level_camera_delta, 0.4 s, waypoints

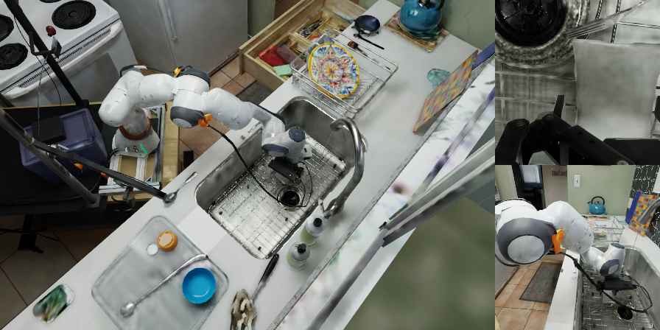R 200 1440 696, 0 100 0, -80 0 60, 88. Camera 1230, 0 89 45, 100 0 0

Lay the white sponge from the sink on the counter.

R499498500500500500456
